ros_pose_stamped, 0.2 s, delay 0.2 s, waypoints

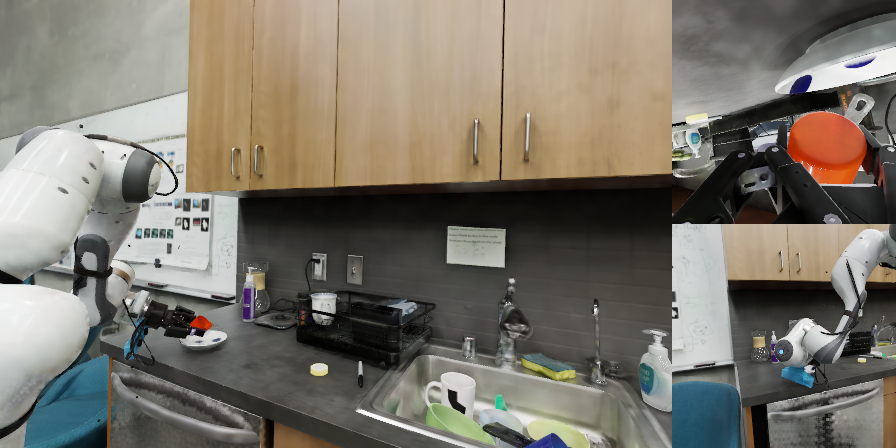R 573 236 195, 66 -66 -35, 75 63 22, 51. Camera -162 -544 517, 91 42 0, 42 -91 2
pose: {position: {x: 0.5732, y: 0.2362, z: 0.1955}, orientation: {x: 0.402, y: 0.718, z: -0.154, w: 0.547}}
gripper: {position: 0.0511}

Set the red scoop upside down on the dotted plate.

pose: {position: {x: 0.5803, y: 0.2421, z: 0.1787}, orientation: {x: 0.402, y: 0.712, z: -0.154, w: 0.554}}
gripper: {position: 0.0104}
